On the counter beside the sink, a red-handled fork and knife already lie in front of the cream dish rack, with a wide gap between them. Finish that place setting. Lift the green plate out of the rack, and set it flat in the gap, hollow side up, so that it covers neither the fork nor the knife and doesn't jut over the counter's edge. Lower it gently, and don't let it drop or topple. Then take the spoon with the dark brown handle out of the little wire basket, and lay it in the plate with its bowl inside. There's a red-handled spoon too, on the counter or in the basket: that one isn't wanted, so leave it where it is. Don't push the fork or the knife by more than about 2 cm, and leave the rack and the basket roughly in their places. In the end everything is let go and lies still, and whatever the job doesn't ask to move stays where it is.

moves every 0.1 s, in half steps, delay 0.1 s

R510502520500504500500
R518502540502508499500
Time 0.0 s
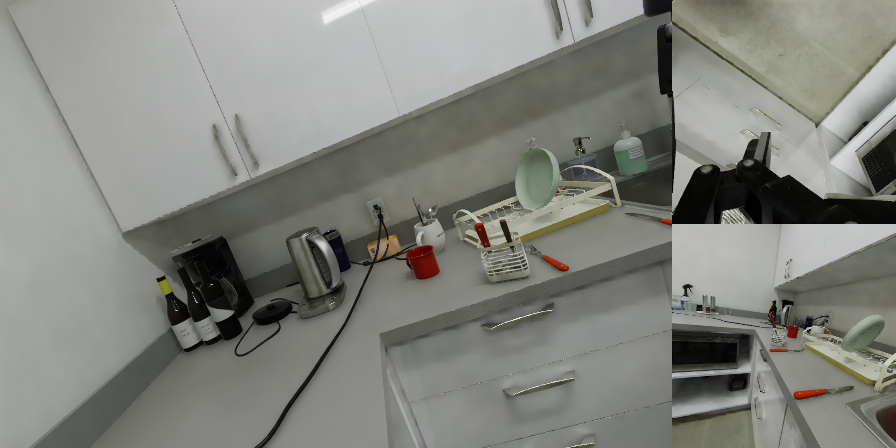C509 R591527334496599510414502450087e695458262

R538504584503516501500
R554506621504524500500
R568510654506530499500
R576512670506532499500
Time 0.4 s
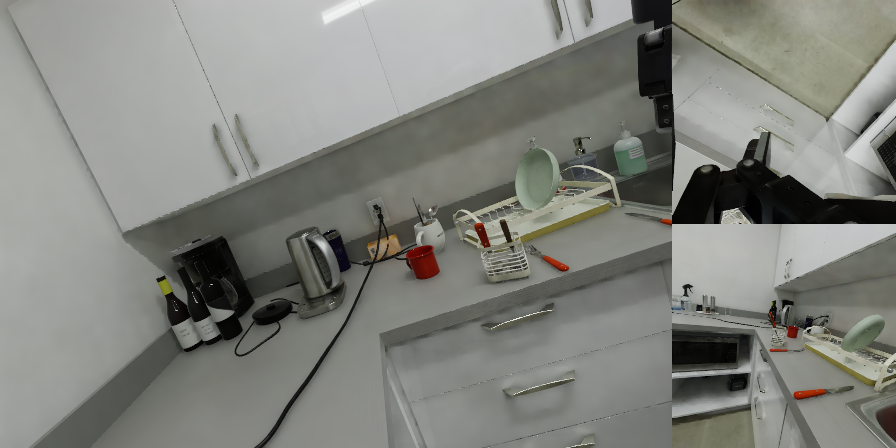C509 R596527345496599511410501457087e694458264

R575512677506534499500
R574510680506534499500
R571506682506534499500
R569506682506534499500
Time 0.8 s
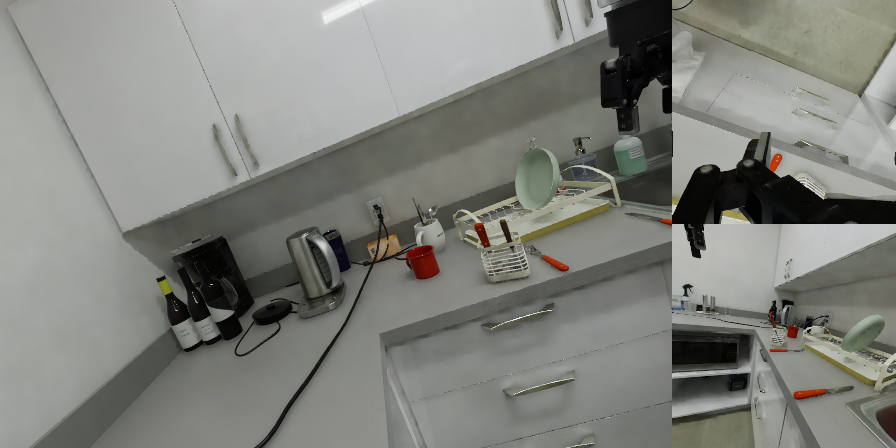C509 R609530370497599515403501475087e690456269

R570504684506536499500
R569506687505536497500
R563504676505534497500
R559504667505532497500
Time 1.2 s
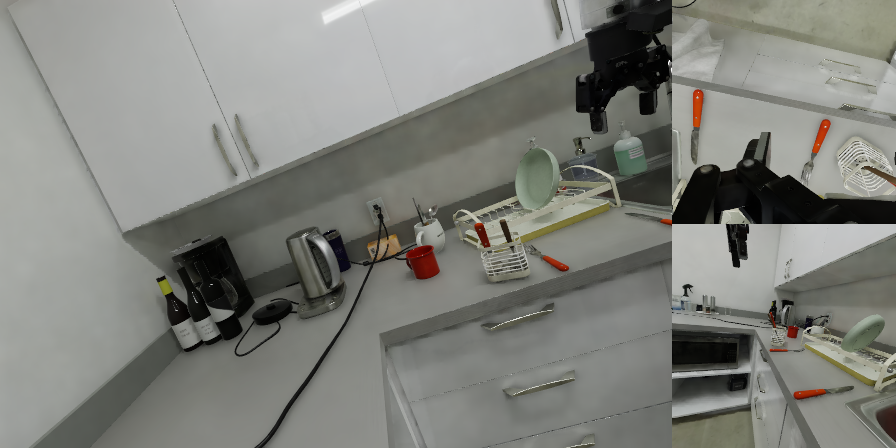C509 R622531395499598518400500492087e684455280

R543502635505526497500
R530500606503520496500
R513496567503514496500
R504492540503508496500
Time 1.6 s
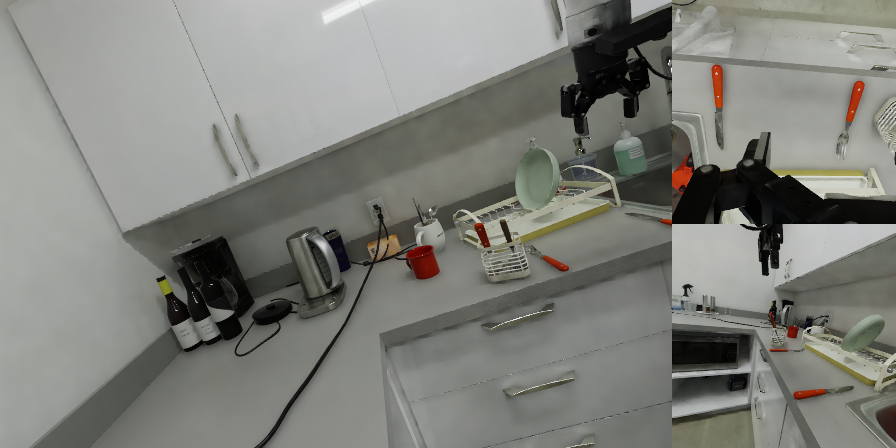C509 R629533413501598519400500504087e679456291

R501490524503504496500
R504490516
R504492513
R504492513
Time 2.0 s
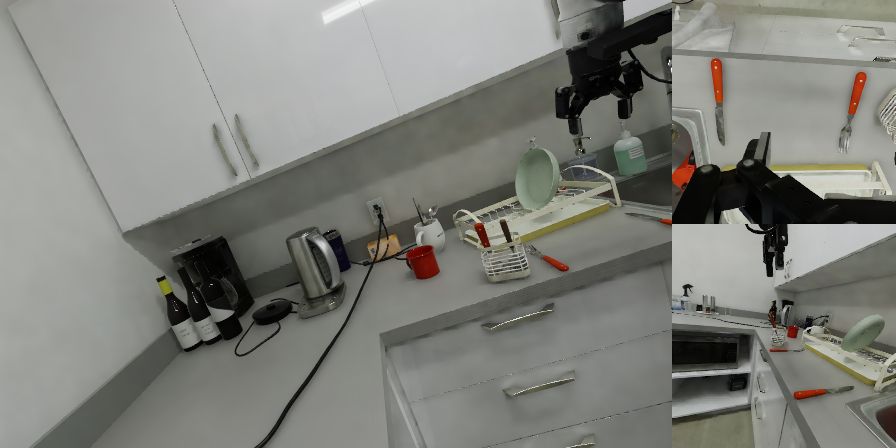C509 R629533416501598520400500506087e678456294

R503496510
R501498506
hold
hold
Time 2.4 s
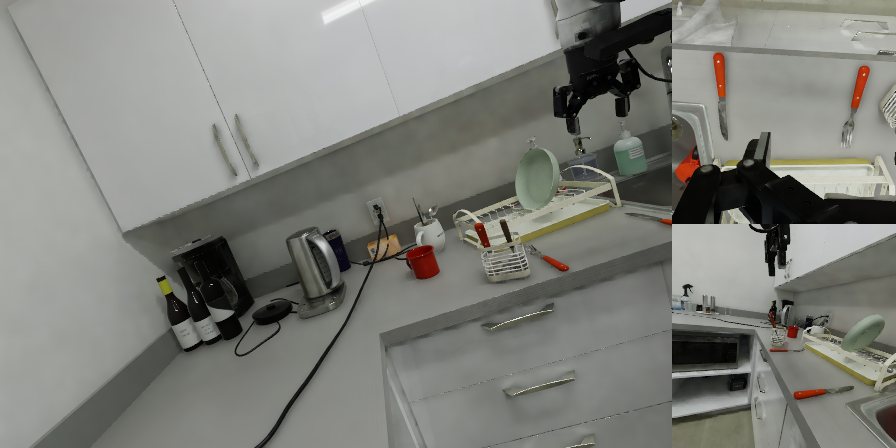C509 R629532417502598521400501506087e678456294

hold
R503498496
R503498496
hold
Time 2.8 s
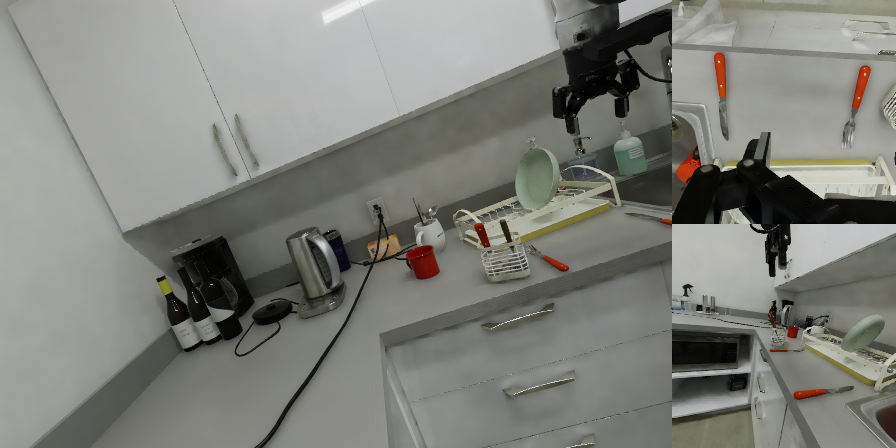C509 R629532417503598520400502507087e678457295

hold
hold
hold
R504504516504502496460
R508510534508504489460
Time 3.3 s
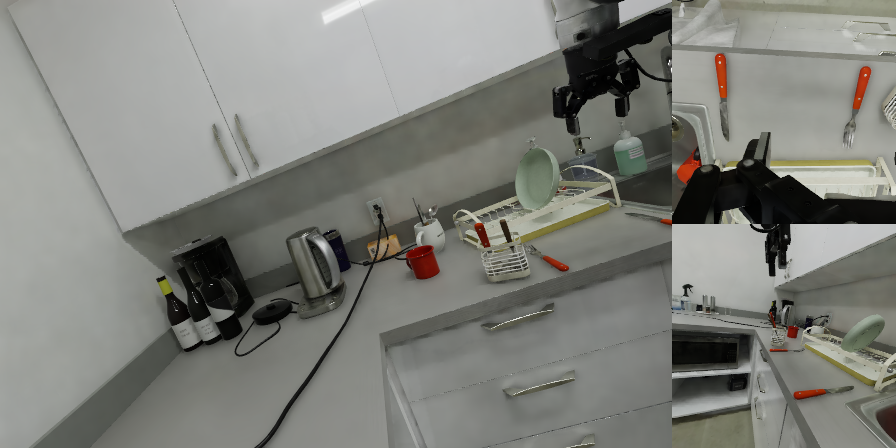C509 R629532417503598520400502507086e678457295

R514520573519508479460
R515530606528510470468
R517540641536512464478
R515548665540514460488
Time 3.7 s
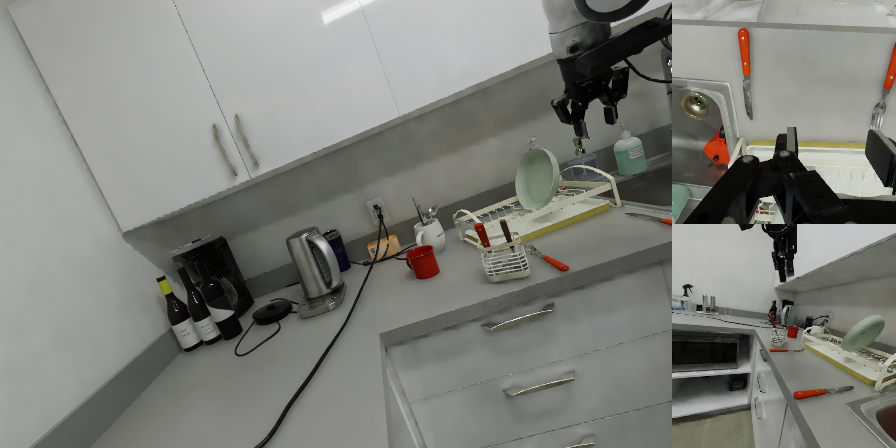C509 R634533426518594529402515512048e675458300

R514552676544514458500
R511552682544514458500
R509552683544512458500
R507548684546512457500
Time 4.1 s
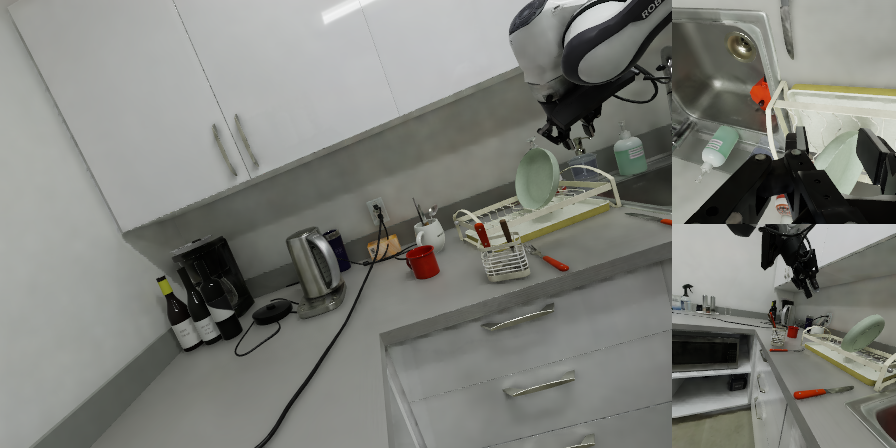C509 R640540449543578545410534526041e667465316

R509546683545512455500
R508544682544514454500
R505540667540512455500
R499534655537510457500
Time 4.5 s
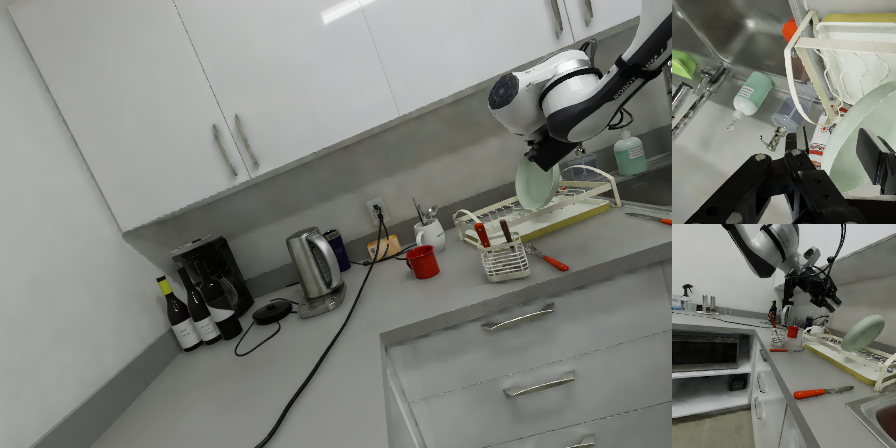C509 R646547474562555556422547542041e657481333

R492524623530508467500
R486516597523504475500
R478504563514500484500
R477496538508498489500
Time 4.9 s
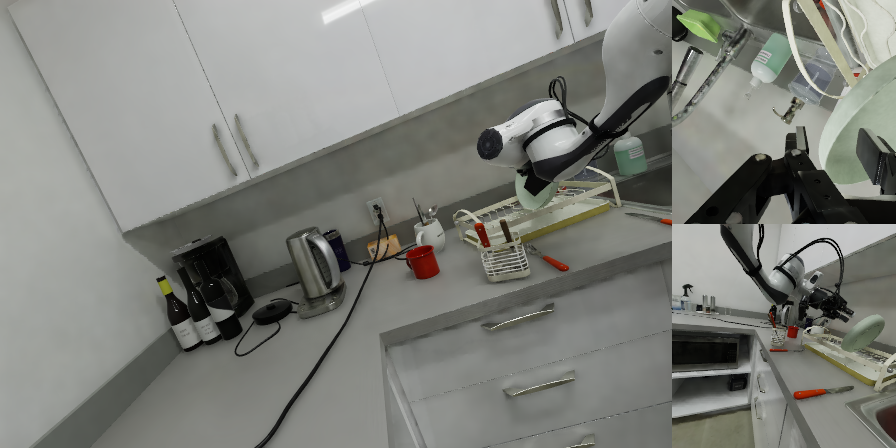C509 R649552490573536558433552553041e649500345

R478490522505496493500
R479490513502496495500
R483494506500496496500
R485498505498496496500
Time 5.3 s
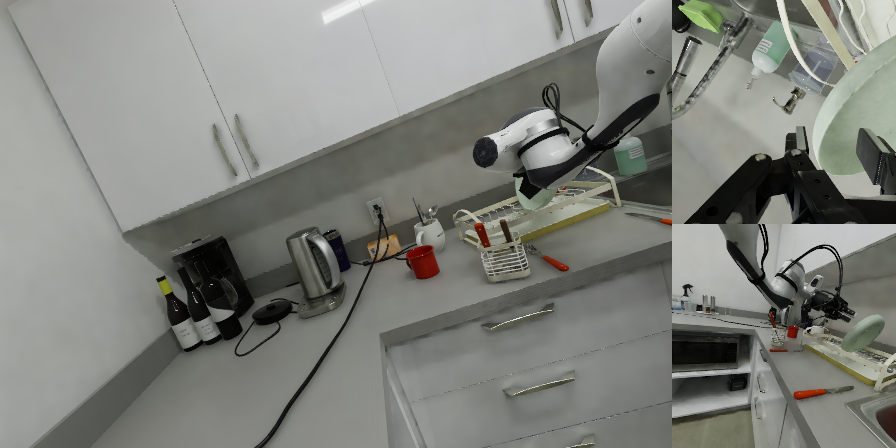C509 R648551494574532559434551555041e648507348

R486502503498496496500
R492504502
R496504502
hold
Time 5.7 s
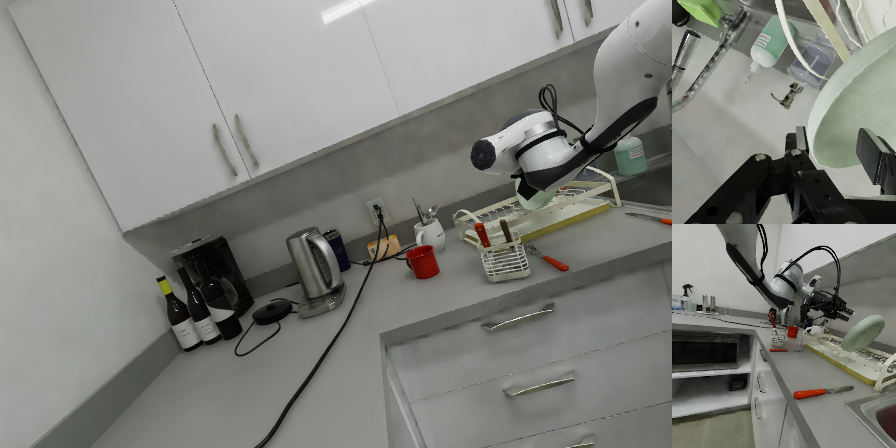C509 R646551494574531560434552555041e647508347

hold
hold
hold
hold
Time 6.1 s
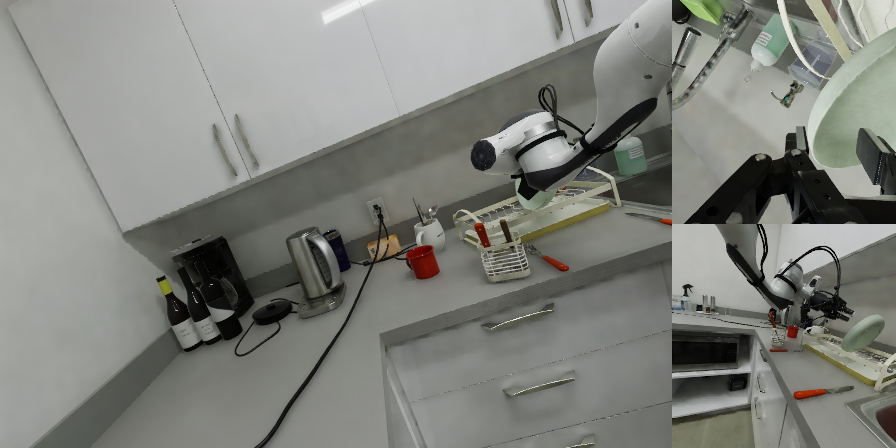C509 R646551494574530560435553554041e647508348

hold
R511498513498498501488
R524494526498498501488
R540492540498498501491
R551492553
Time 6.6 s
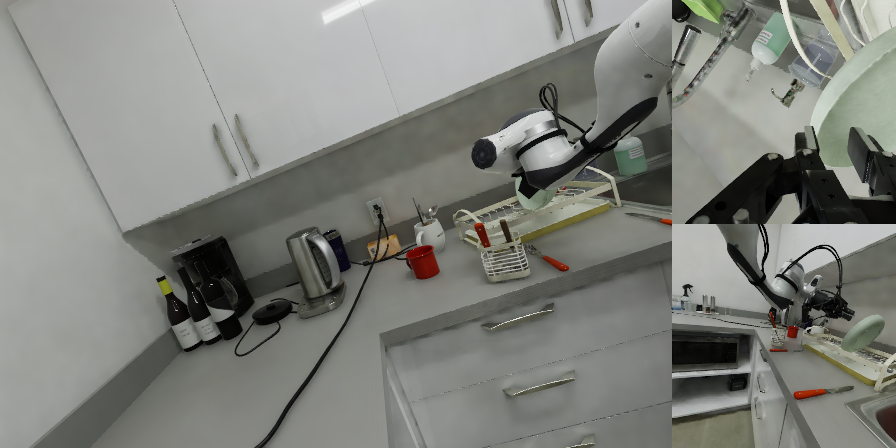C509 R648550495574530560435553554029e648508348

R551502553
R546510551
R535516543
R528518538
